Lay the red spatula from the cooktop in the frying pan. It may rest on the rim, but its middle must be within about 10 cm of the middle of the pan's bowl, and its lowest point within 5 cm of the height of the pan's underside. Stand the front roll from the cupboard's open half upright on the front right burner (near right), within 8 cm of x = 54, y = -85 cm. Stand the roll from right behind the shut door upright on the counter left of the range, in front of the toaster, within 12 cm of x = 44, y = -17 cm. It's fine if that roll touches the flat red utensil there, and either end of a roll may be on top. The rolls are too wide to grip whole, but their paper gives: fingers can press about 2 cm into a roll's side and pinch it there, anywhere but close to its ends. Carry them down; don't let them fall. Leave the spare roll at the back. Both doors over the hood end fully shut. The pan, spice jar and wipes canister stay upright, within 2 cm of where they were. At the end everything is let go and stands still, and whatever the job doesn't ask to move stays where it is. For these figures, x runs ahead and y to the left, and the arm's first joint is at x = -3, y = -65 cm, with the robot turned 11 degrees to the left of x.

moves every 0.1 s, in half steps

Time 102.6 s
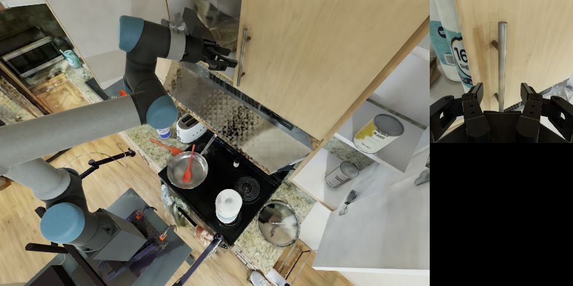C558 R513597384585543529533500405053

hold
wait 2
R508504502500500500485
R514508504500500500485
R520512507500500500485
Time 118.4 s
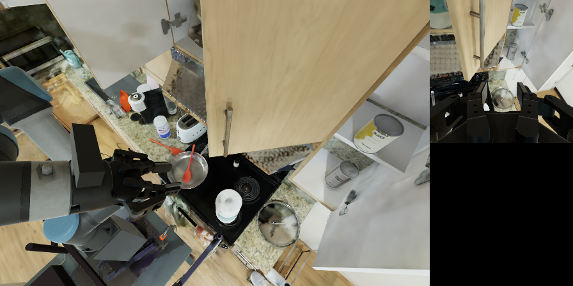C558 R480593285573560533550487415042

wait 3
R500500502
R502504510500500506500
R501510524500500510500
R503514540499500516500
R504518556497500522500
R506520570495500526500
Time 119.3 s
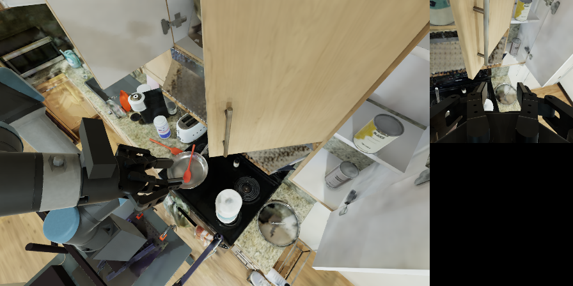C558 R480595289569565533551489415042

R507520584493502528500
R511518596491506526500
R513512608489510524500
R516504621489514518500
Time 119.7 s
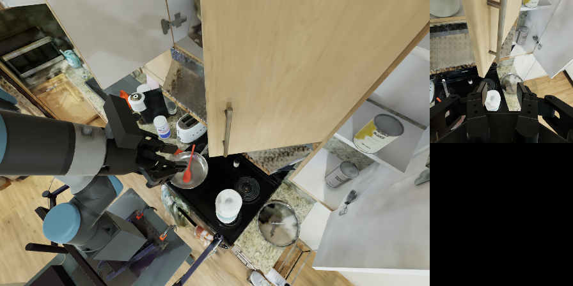C558 R481598300561573530551493414042

R518494631490518512500
R516484643492522504500
R513474654496524498500
R507464664500526490500
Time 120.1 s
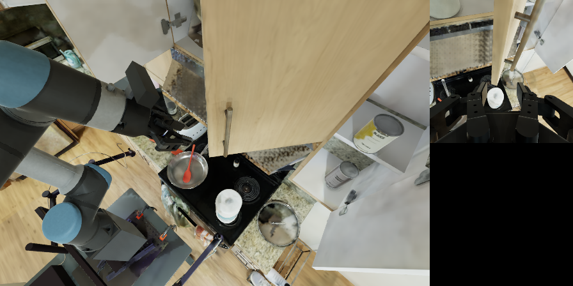C558 R482598313560577523545491411042

R501456672506526484500
R491450674513526480500
R481446671517524479500
R471444663521522477500
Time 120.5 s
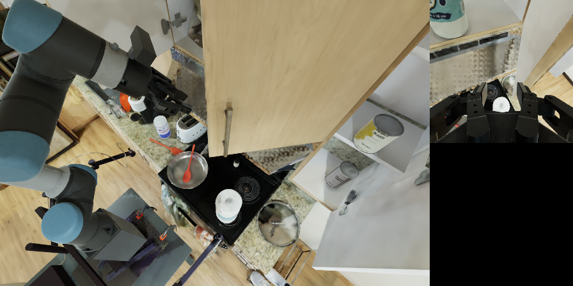C558 R482592336567572517533491406042

R465446651523518479500
R464450633523516479500
R465458609521512483500
R472468579516510487500
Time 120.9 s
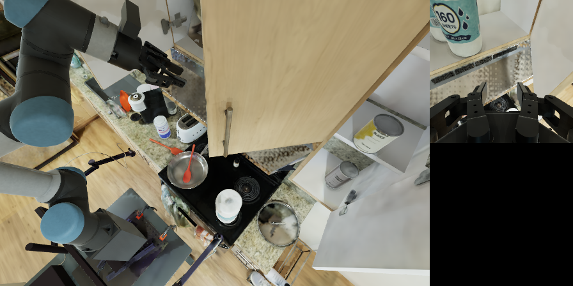C558 R478587352574565518526497403042

R480478551510506492500
R489486530506504494500
R494490516
R498492510
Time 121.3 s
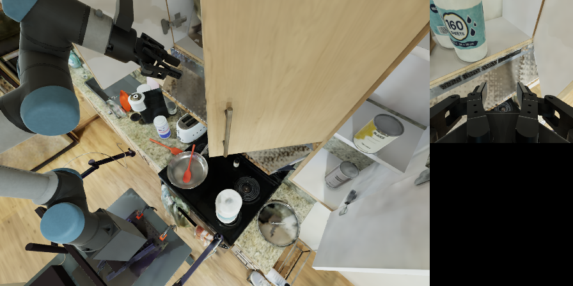C558 R476585356576562518524499403042

R500494506
R500494504
R500496502
hold
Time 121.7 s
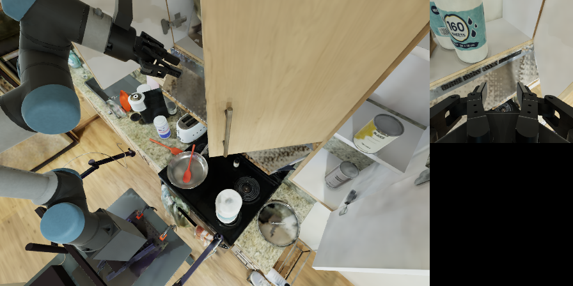C558 R476585357577561518524500403042

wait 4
R514496510
R549486538500500496500
R598476581502502490500
R648472629503504484500
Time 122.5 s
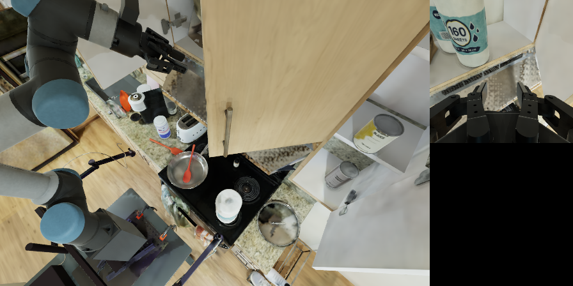C558 R481583361578560519524500403042

R685480676505506480500
R653488649503506484500
R659508671505506482500
R652526679505506482500
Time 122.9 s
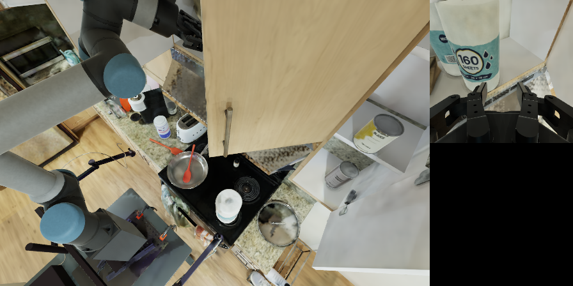C558 R499581378582555518522499402042

R640538680505506482500
R615540654504504484500
R577534610504504490500
R546524567502502494500
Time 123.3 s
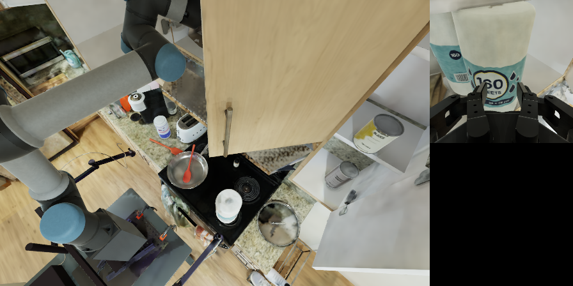C558 R516585398586548517519500402042

R523516537
R511510518
R506506508
R502504504
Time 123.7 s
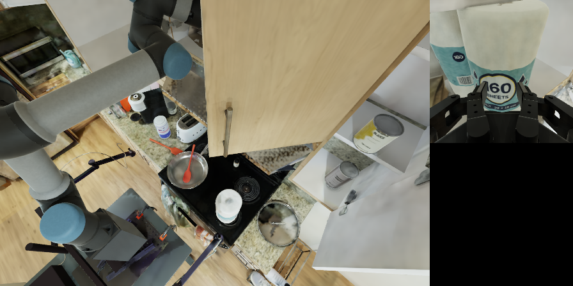C558 R518586402587547517519500402042

hold
hold
hold
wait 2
R510500500500500500540
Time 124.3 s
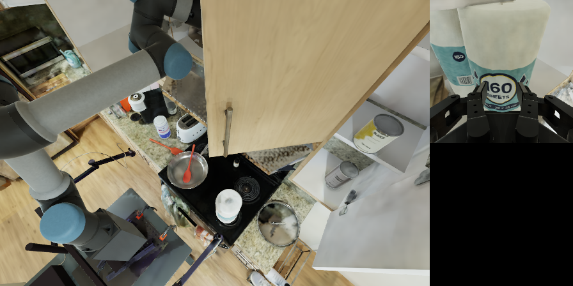C558 R518587402587547517519500402042

R520502503500500500540
R530502505500500500540
R534504505500500500540
R536504505500500500531
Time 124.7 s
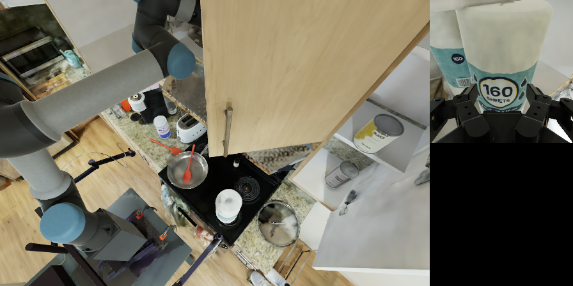C558 R520587403587547517519500402075

R534504503500500500516
R532504503
R530504503
R528502503
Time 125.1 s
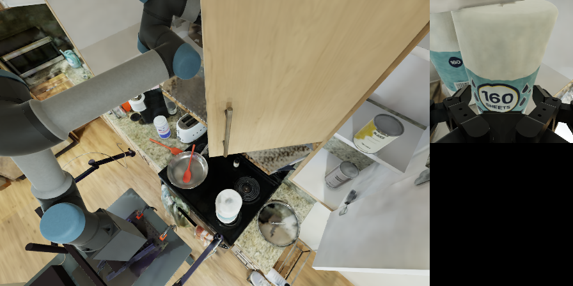C558 R524587403587547517519500402085

R526502503
R522502501
R520502501
R518504501
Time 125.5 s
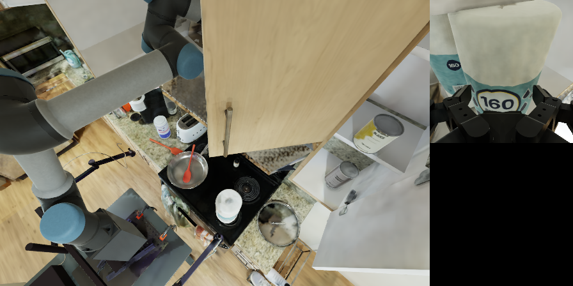C558 R526587404587547517519500402085

R518504501
R516504501
R514502500
R512502498
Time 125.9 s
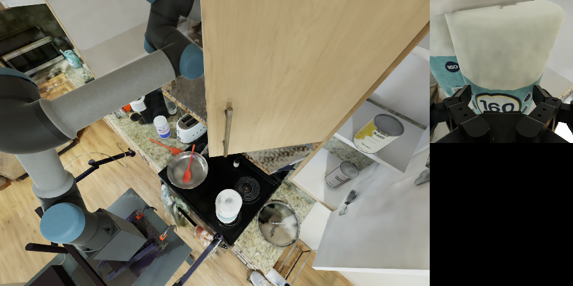C558 R528587404587547517519500402085

R510502498498500500471
R508502498498500500471
R510502498500500500471
R510502498
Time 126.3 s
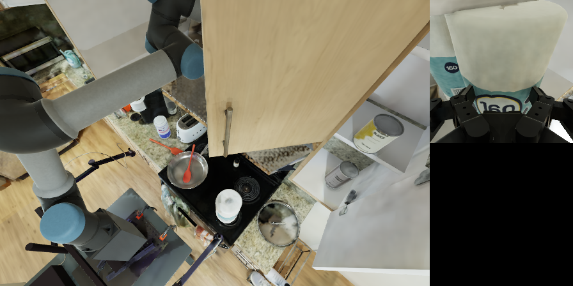C558 R529587404587547517519500402070

R510502498500500500483
R512502498500500500489
R512504500500500500489
R512504500498500502490
